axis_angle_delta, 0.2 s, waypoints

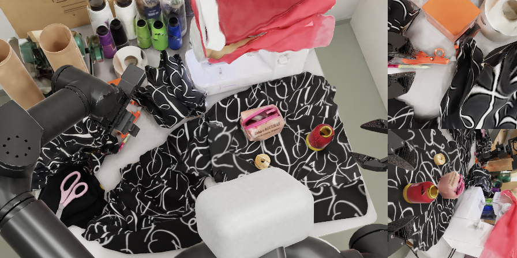R 350 -373 124, 50 73 -47, 82 -57 0, 78. L 490 217 39, 15 -10 -98, -61 -79 -1, 20. Camera -12 96 1305, 35 -5 -93, -13 -99 0

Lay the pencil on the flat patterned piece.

right rotation: -0.80 -0.52 -0.31 0.1; gripper: 7.8
left position: -0.1 -0.1 -2.0; rotation: 0.34 0.93 0.14 0.5; gripper: 2.0
